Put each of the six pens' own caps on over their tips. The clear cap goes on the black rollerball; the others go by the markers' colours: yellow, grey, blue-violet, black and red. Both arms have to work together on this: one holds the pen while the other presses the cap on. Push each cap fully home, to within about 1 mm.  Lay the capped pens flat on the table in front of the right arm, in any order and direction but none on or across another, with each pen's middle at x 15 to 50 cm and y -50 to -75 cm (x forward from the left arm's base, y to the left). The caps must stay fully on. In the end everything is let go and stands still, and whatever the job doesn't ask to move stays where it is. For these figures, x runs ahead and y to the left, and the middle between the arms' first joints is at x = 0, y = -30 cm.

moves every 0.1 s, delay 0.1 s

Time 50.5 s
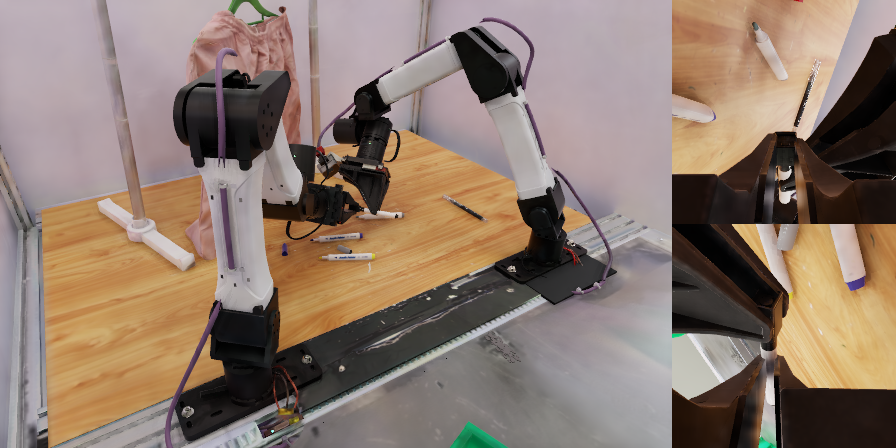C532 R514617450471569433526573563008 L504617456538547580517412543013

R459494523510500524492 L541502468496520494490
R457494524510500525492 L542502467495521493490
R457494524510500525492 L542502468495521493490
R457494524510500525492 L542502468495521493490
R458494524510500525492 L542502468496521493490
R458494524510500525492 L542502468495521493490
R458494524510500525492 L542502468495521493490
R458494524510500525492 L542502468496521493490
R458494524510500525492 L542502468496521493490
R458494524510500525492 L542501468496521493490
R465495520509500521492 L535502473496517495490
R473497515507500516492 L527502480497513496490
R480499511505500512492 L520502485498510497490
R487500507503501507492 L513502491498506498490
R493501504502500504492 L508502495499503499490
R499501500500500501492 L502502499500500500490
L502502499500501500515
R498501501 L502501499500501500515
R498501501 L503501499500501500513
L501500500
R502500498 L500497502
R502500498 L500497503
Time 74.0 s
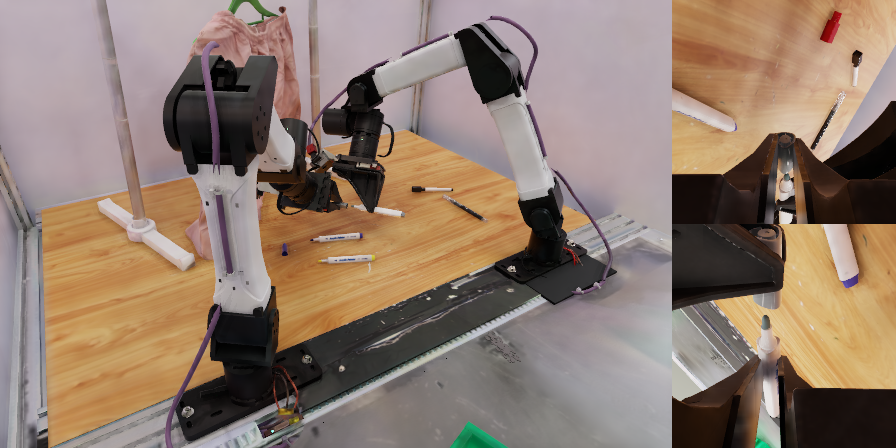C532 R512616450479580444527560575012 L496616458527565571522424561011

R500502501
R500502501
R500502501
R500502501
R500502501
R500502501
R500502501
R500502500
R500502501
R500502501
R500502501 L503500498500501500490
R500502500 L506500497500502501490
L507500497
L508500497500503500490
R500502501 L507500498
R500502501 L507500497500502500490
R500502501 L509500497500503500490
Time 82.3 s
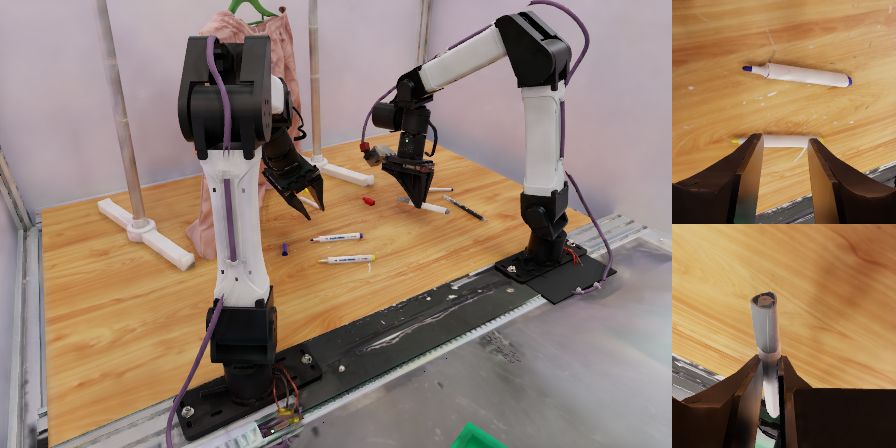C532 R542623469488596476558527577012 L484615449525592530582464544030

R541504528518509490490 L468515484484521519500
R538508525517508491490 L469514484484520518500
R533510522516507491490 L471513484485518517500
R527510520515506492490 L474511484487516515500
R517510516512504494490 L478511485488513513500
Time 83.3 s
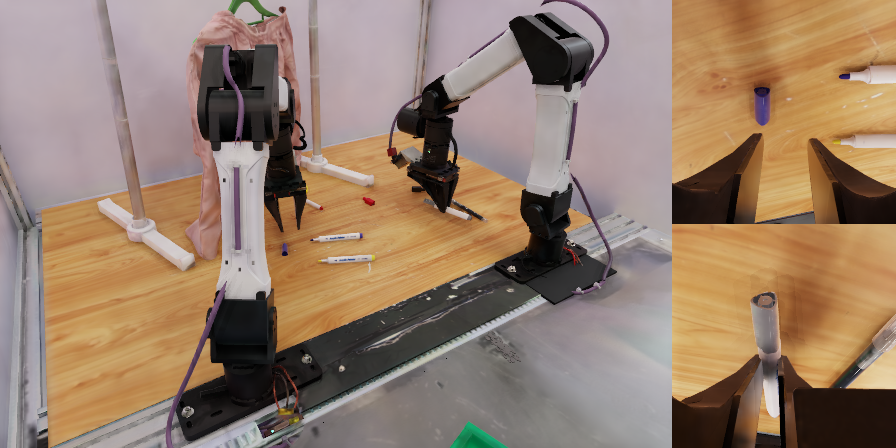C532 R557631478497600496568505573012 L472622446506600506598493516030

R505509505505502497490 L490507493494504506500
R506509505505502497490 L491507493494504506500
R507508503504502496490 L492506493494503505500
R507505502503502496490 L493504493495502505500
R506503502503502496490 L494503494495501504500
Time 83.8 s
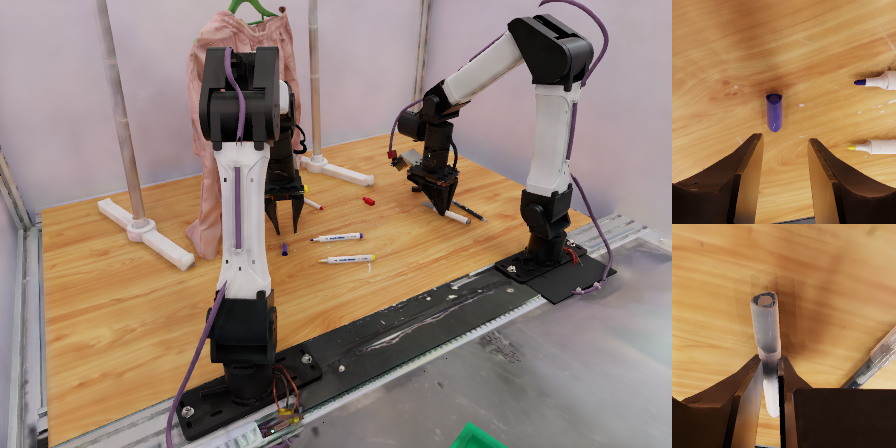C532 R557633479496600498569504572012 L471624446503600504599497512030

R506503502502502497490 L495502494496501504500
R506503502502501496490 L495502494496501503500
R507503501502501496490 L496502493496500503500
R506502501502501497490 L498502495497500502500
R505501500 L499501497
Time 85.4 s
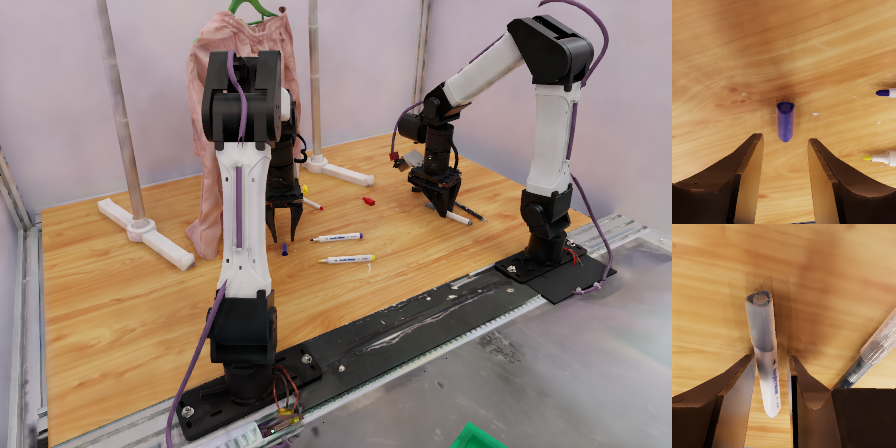C532 R559634480500600502570499571023 L469629444499600499599501511030

R498469498 L500516499
R497463500 L500513499
R494467502 L500512498
R495470502 L500511496
R496474499 L500510496
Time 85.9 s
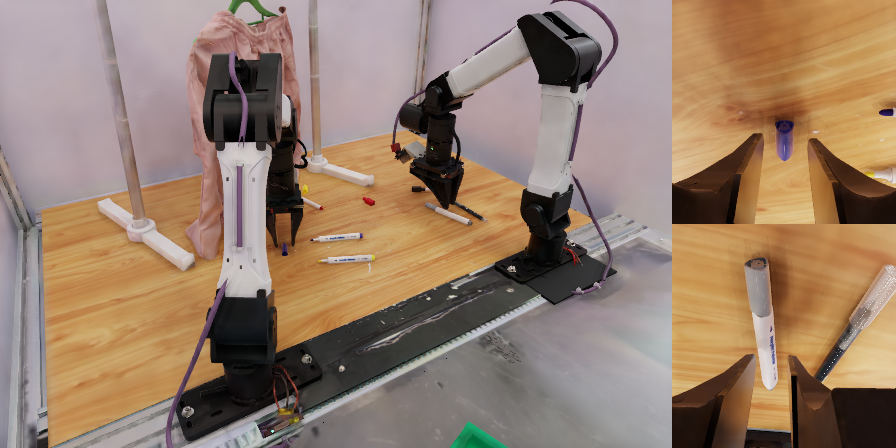C532 R560628480501600502570498571023 L469631445499600501599500511030

R496474500 L500509496
R495475501 L500509496
R494475501 L500509496
R495476501 L500508496
R495476501 L500505498
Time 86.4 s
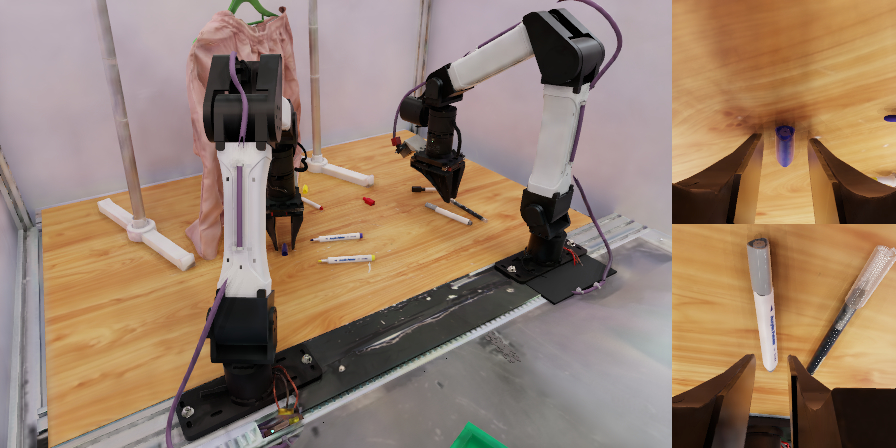C532 R560624479502600501570498571023 L469633444499600500599501511030

R495477501 L500502500
R494480501
R494483501
R494485502
R494485502
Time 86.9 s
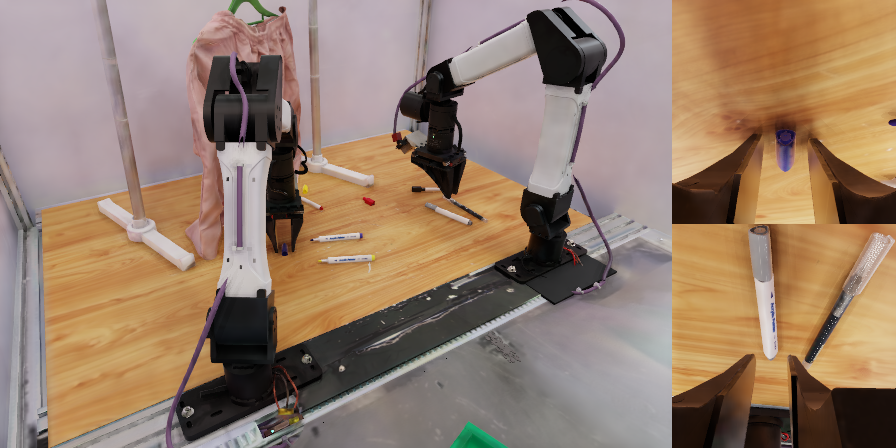C532 R560621479502600501570498571023 L469634444499600499599501511030

R494486503500500503500
R493486503500499503500
R494488502500499503500
R496493499
R499497497
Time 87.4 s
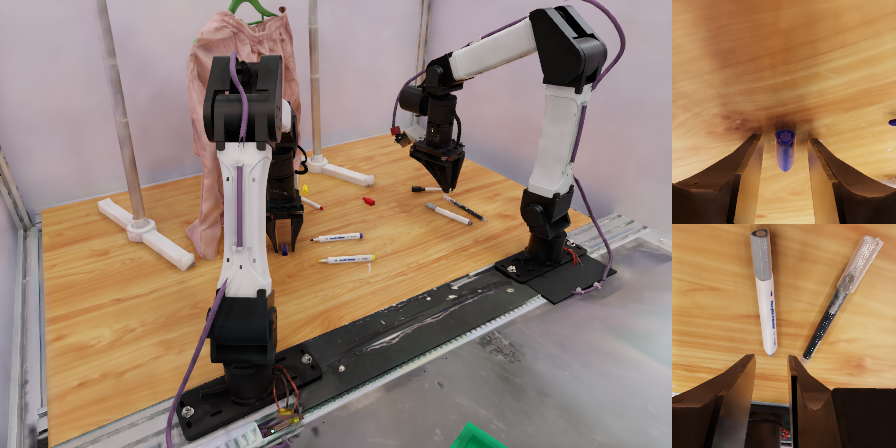C532 R559618480501600502570498571023 L469634444499600499599501511030

R499499498
R498500499
R498500500
R498501500
hold
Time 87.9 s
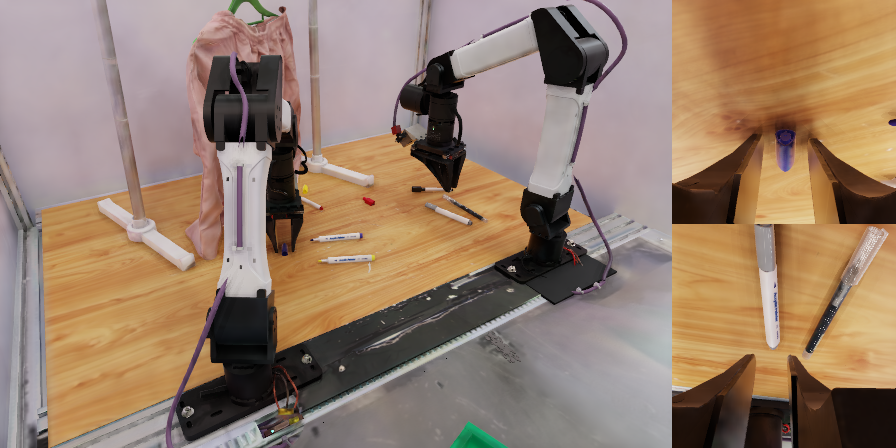C532 R559617479500600500570499571023 L469634444499600499599501511030

hold
hold
R493501498501497500508 L500501501500500500470
R486501496501495500508 L499501501500500500470
R474502491501490500506 L499501500499500501481
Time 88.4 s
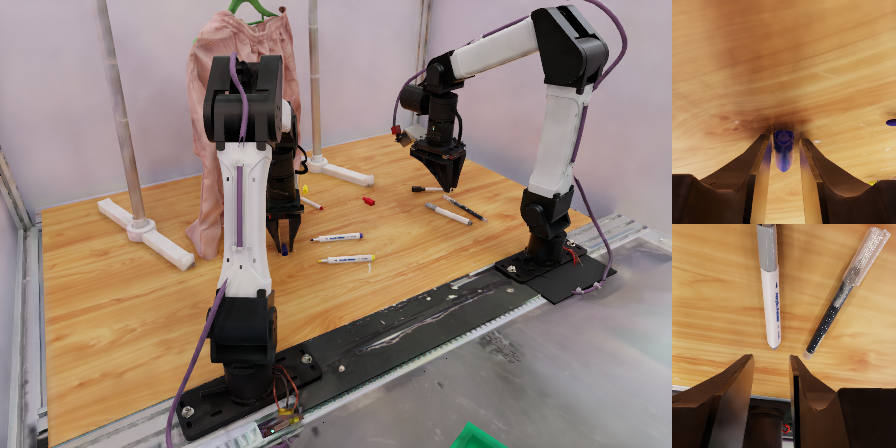C532 R558617479500600500569500572030 L470634444500600500599500511011

R463503487501487500500 L498501500499500501490
R458506484500485499500 L498500500499500501490
R458508483499485498500 L499500500499500501490
R459509483499486498500 L499489499
R459508483500487498500 L499478499
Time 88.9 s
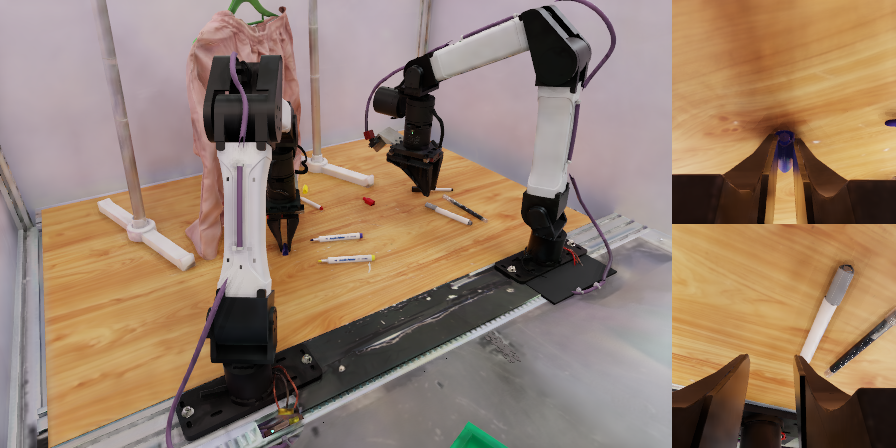C532 R543617473499600501551500586030 L470634444500600500599500511011

R460508482500487498500 L500467493503493499490
R460508482500487498500 L502456488507487496490
R461508482499486497500 L505452478511481494490
R462508482499486497500 L507447471514478493490
R463508481499485496500 L509451469515476492490
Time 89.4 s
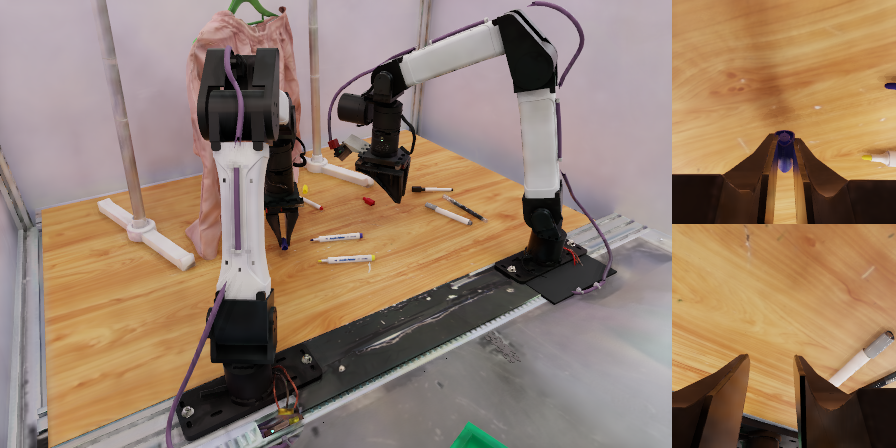C532 R525618467497600502533499594030 L470625438499600504597500523011

R465509480499484496500 L511458469515475490490
R465509480499483496500 L512465471515474490490
R465509480500483495500 L511468471516474489490
R465509480500483495500 L508467472517474489490
R466510480500483495500 L504467473517474489490
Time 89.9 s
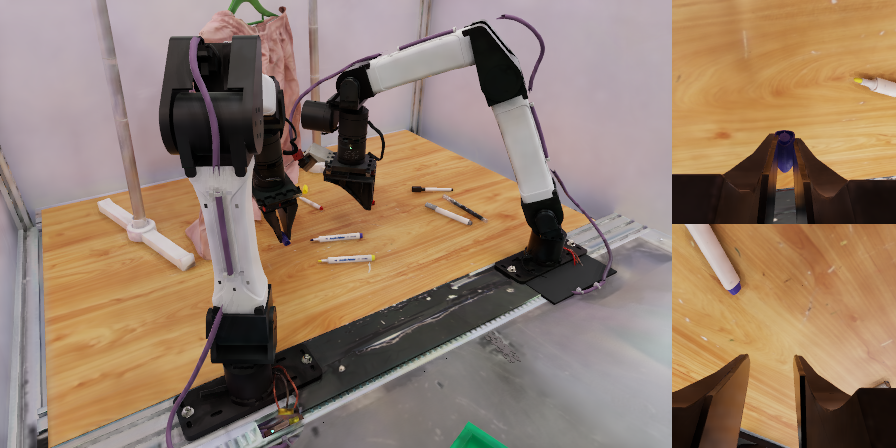C532 R510618460496600502514499599030 L471614425502598518588490546011

R481510486500488495500 L503474484513481491490
R485510488500489494500 L495481493511483492490
R487510489500490494500 L490488497509485492490
R482509489500489495500 L485493496508485492490
R489511490500491495500 L491490499509490494490
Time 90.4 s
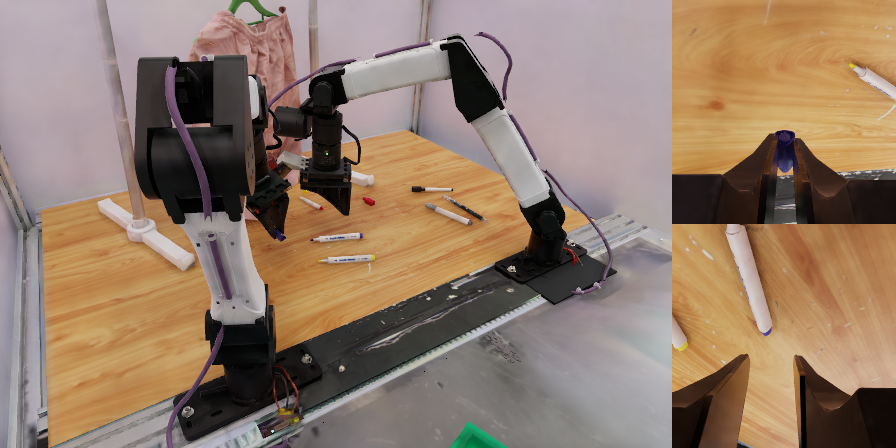C532 R498618456496600501499499600030 L468608418501595531574478564011

R495514491500493494500 L494489505510493494490
R499515494500495494500 L495491509510494495490
R497515495500495495500 L494494509509494495490
R496516494500495496500 L493493508509494495490
R497516494500495496500 L495492509509495495490
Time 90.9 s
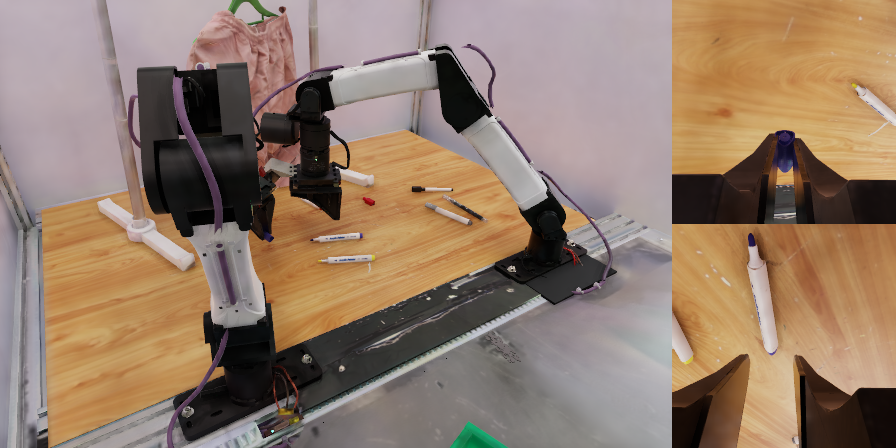C532 R494620453497600501491499600030 L463608418500594535565473571011

R496515494500496496500 L496491509509496496490
R496515494500496496500 L497491509509496496490
R496515495500497496500 L497492508509497496490
R500513495500497496500 L499492507508498497490
R502511496500498496500 L502491506507499497490
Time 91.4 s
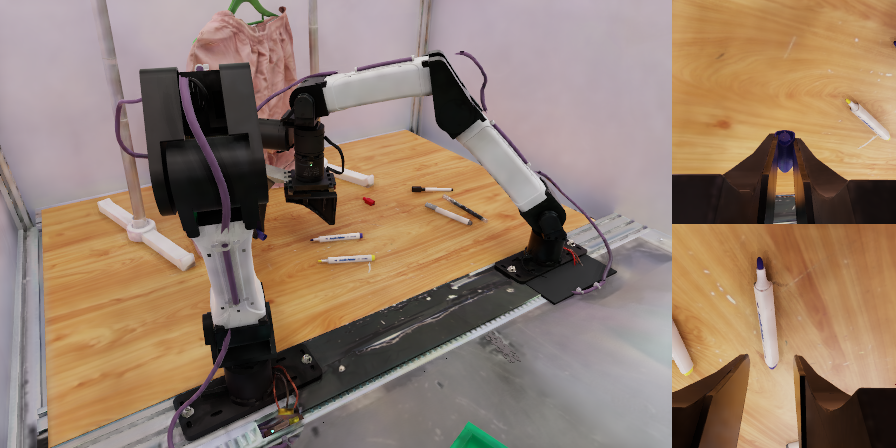C532 R491622452497600501487499599030 L460608419500592538560470574011

R503510497500499497500 L504490506507500497490
R503510497500499497500 L505490505507500497490
R503510497500499497500 L504490505507500498490
R503510497500499497500 L504491504507500498490
R503510497500499497500 L503492504506500498490
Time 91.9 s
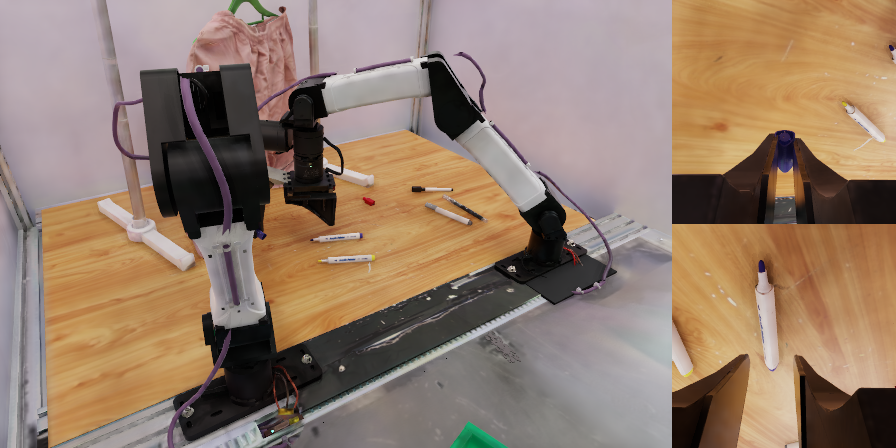C532 R491623452498600501486499599030 L460607420500591541559466574011

R503509497500499497500 L503495503503501498490
R503508499 L501499502
R503505500
R502503501
R502501501
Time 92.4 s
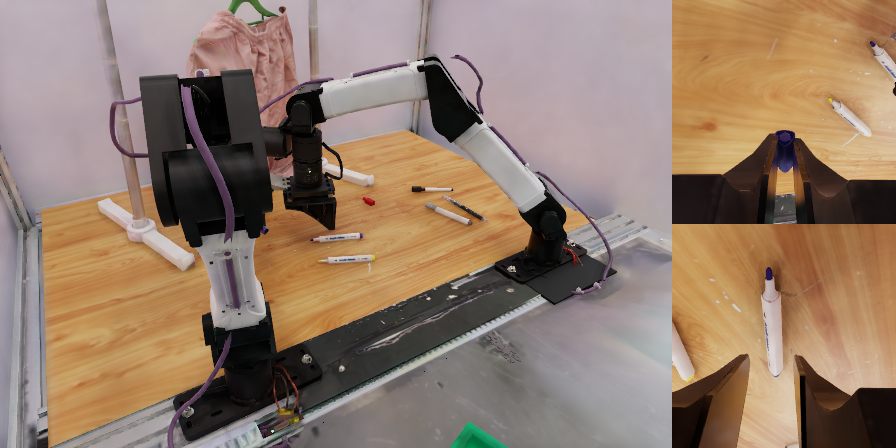C532 R491625451500600500485500599030 L461606421502590544558463572011

hold
hold
hold
hold
hold
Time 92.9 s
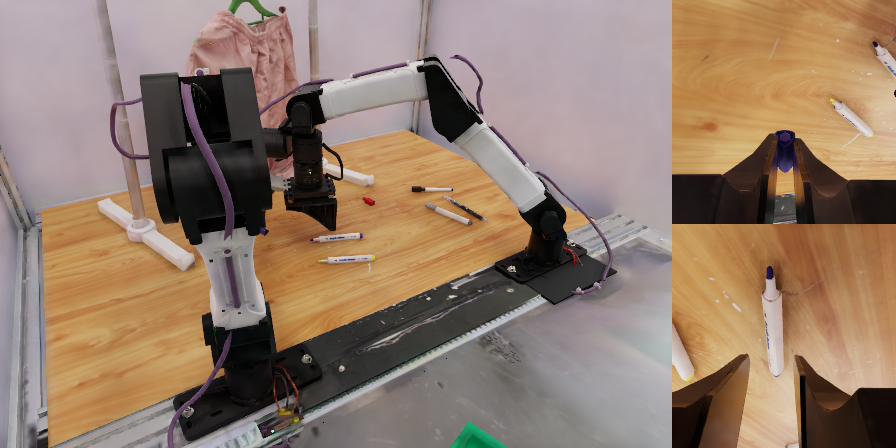C532 R492625451500600500485500599030 L461607421503590543558463572011

hold
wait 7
R500507500
R500513500
R499513500
R495512501
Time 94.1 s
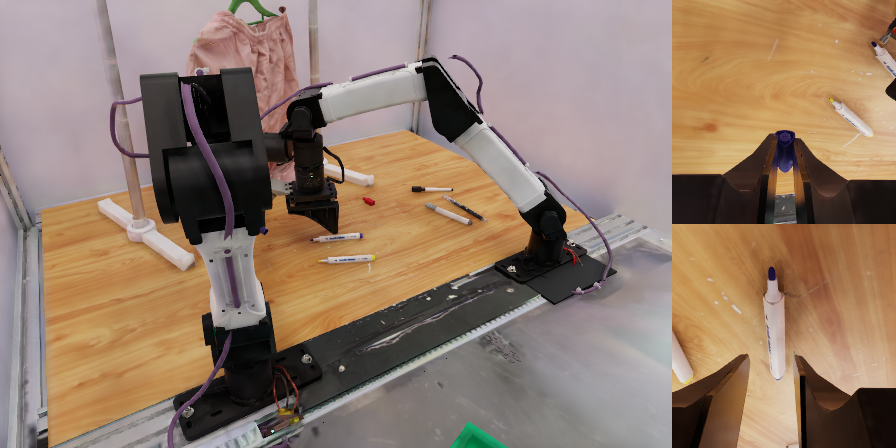C532 R493628451503600500485501599030 L460606421502590544559463572011

R493511502
R494512502
R495510501
R494509501
R495510501
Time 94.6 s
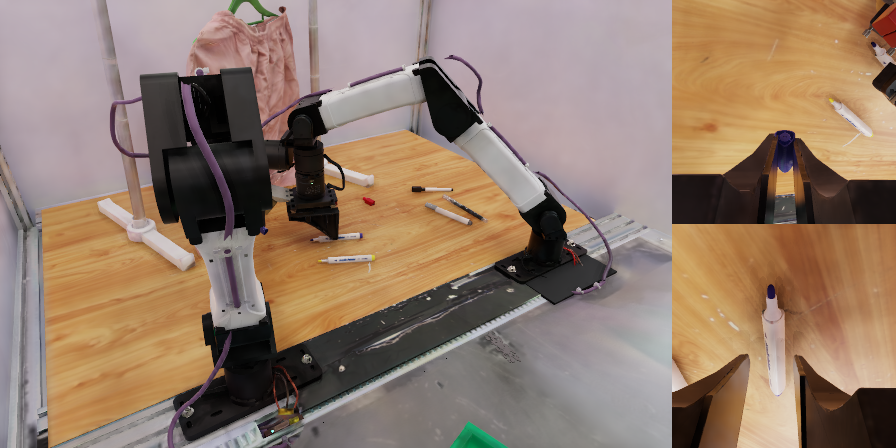C532 R493631451501600500485500599030 L460606421502590544559463572011

R496512501
R497513501
R496511501
R496508501
R496505501
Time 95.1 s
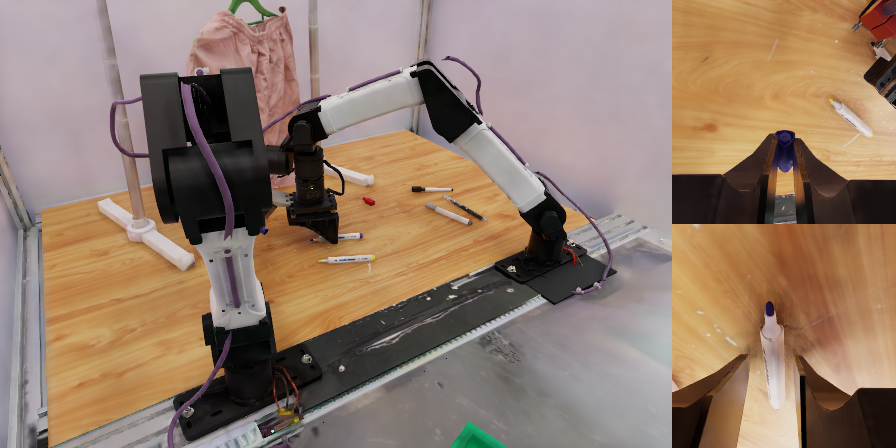C532 R493633451501600500485500599030 L460606421502590544559463572011

R496504501
R497504501
R497504501
R497503501
R498502501
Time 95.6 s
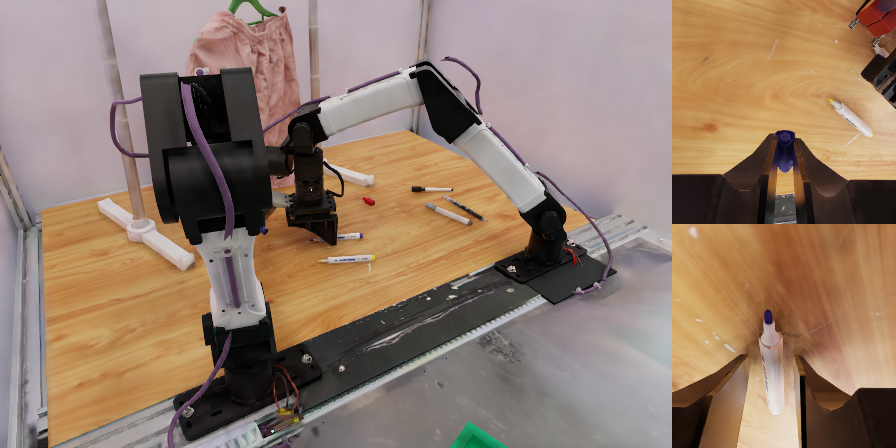C532 R492634451500600500485500599030 L460606421502590544559463572011

R499502500
R499502500
R499502500500500500469
R499501501500500500469
R499501500500500500481
R499502500500500500489
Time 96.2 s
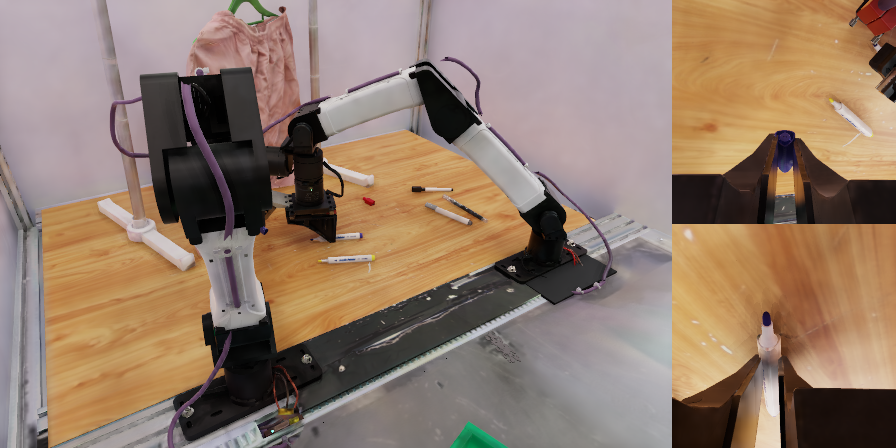C532 R492634451500600501485499599012 L460606421502590544559463572011

R499501499500500500489
R499501500500500500489
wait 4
R500490500 L506499506502498499490
R500479500 L511498513504497498490
R505473499494505500490 L520497524508496495490
R509467499488509502490 L527496535511495493490
R510471497487509502490 L524496533511495494490
R515469497484512503490 L525498536511494492490
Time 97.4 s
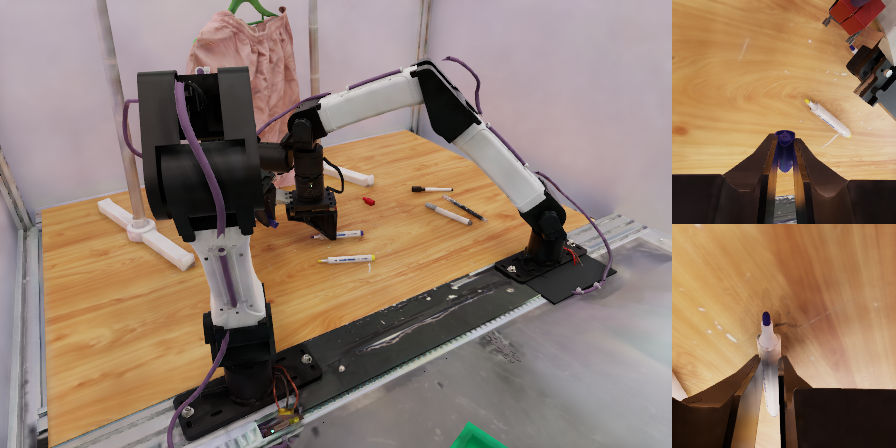C532 R493632452501600495488505599012 L467605427506587549555456571011

R518465494482514504490 L526499538512493491490
R517465490484512504490 L523501533511494492490
R518465489482513505490 L525505534511494490490
R519468488481514505490 L526509535511494489490
R518473488483512504490 L523510530509495490490
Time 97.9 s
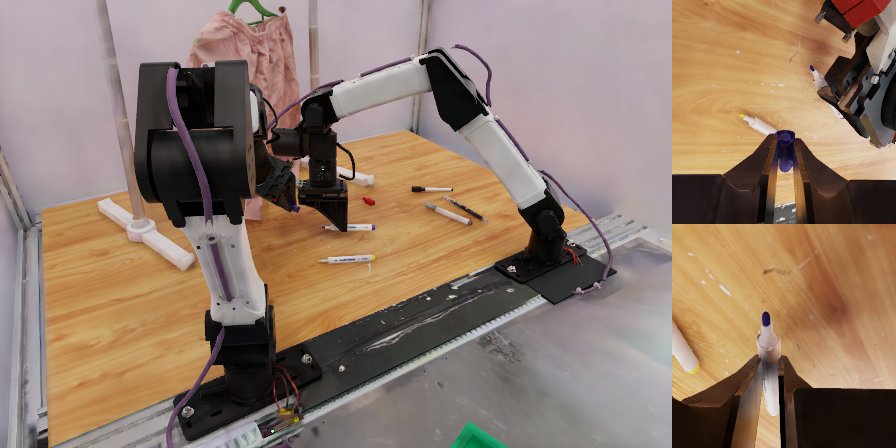C532 R501628452500597478502522597012 L475605439510580559546444569011

R517472489482514505490 L526513532510496488490
R515472490482514507490 L527513533512496487490
R512473489483512507490 L524511529511496488490
R511472491484513508490 L527512528510498487490
R507473491484512508490 L527508527511498486490
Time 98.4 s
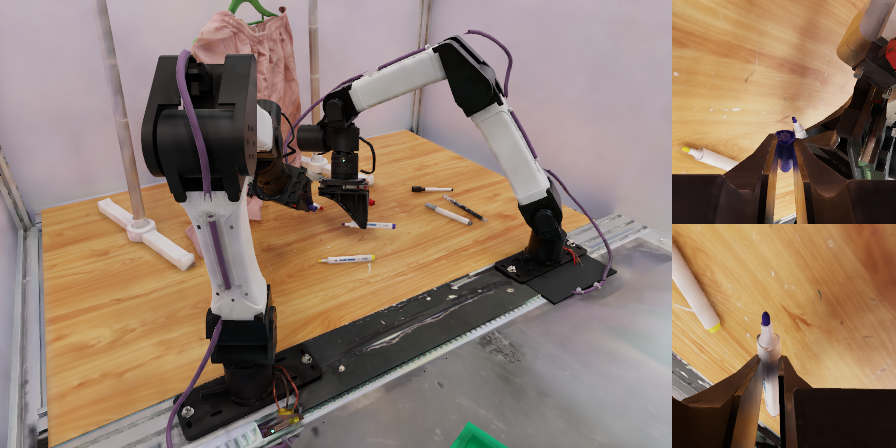C532 R509625452495592461516539591012 L482612449515575565536435567011

R509475490484512507490 L527508526511499486490
R505475491487510507490 L524507518509500488490
R500476493489508507490 L523503513508501490490
R497476493491507506490 L523499509508501491490
R496477495492506506490 L523500506506502492490
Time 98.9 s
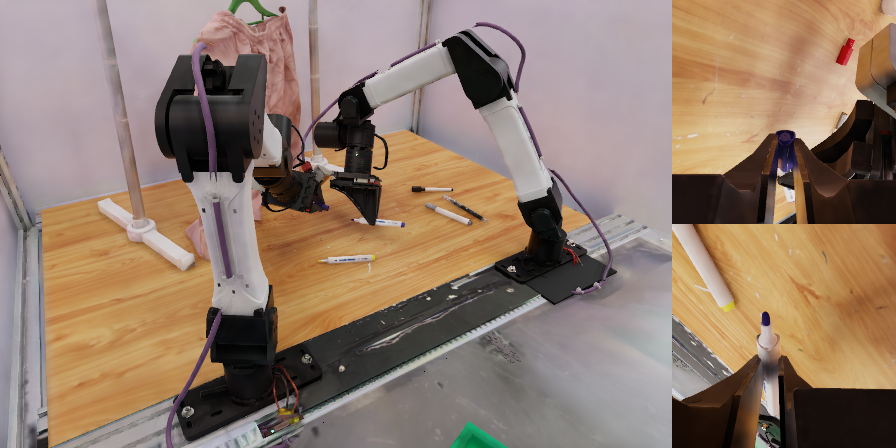C532 R513624451489586451524550583012 L488615456520567571527426562011

R497477495492506505490 L521503503505502493490
R498478496493506505490 L518504501504502494490
R499478495493506505490 L517504500503502494490
R499479494493505504490 L517504499503502494490
R499478494493505504490 L517504499503502494490
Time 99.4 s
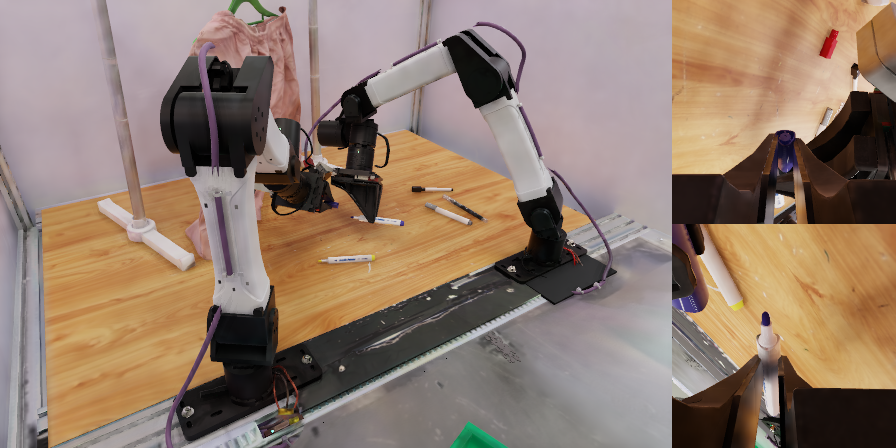C532 R513623451486584447527555579012 L492616459523564573523423560011

R498478495494504505490 L515503498502502495490
R497479495495504505490 L513503497502502496490
R498479494496503504490 L510502496502502497490
R498480494496503504490 L509502496502502498490
R498480494496503504490 L508503495501502498490
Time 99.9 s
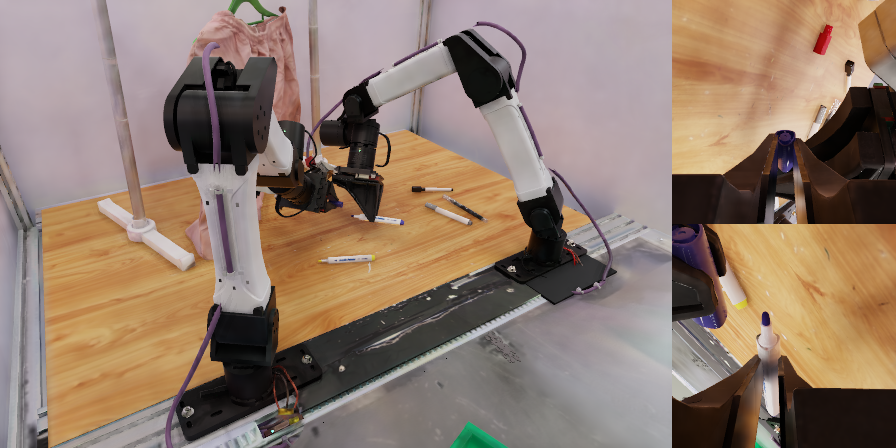C532 R513622452483582445527557577012 L494616459524562574521422559011

R499482494497502503490 L508503495501502498490
R500487496498502502490 L506503496
R502494497 L504501498
R502500498 L503499499
R502503499 L502499500
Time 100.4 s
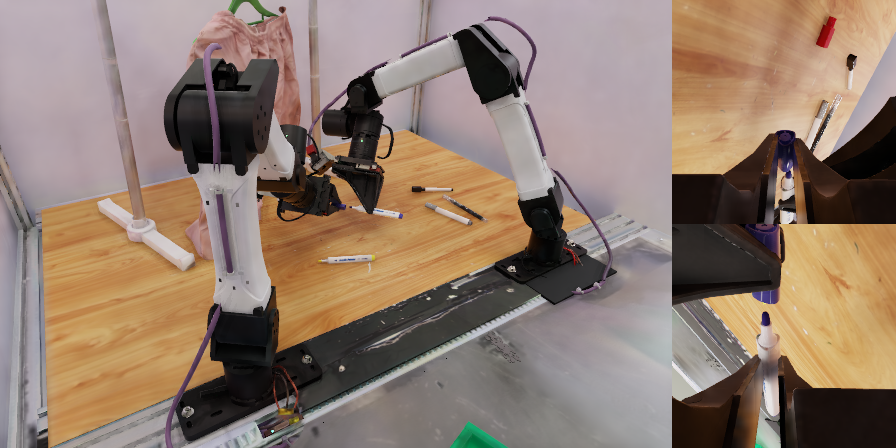C532 R512617450478580444527560576012 L495617458526561575521421558011

R501503500
R501503500
R501503501
R501503501
R500502501
R500502501
R500502501
R500502501
R500502501
R500502501
R500502501
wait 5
L503501498499501500490
L507501497499502500490
L509500497
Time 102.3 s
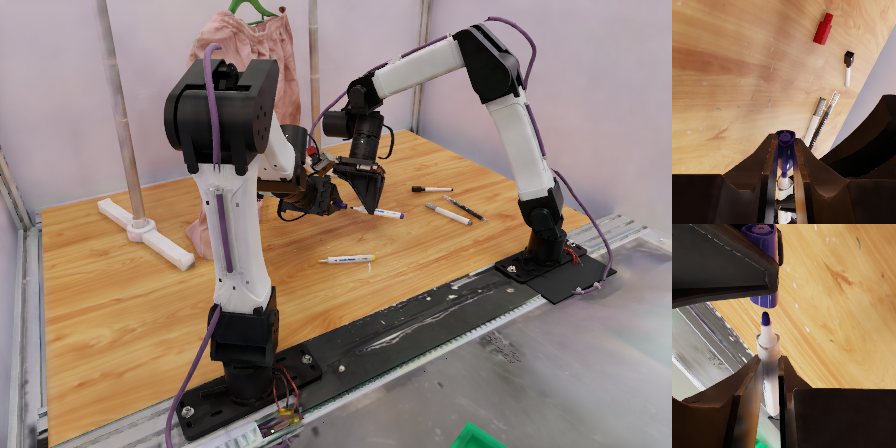C532 R512617450479580444527560575012 L496616458527561574521421557011

L509500497500503500490
L508499498
L507499498500502500490
R494500503501500503490 L511499495500501499490
R488500505502500506490 L515499493499500498490
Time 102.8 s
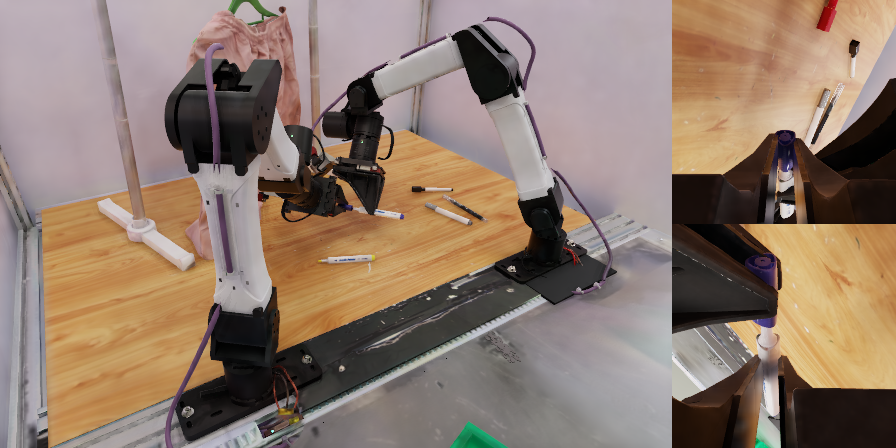C532 R512617450479580444527560575012 L500617457530561573523421557011

R482500508503500508490 L517499491499501497490
R478499510504501510490 L516499490499502496490
R470497514506501514490 L520497487499506495490
R464495517507501517490 L525496484499509494490
R460494519508500520490 L529496482498512493490
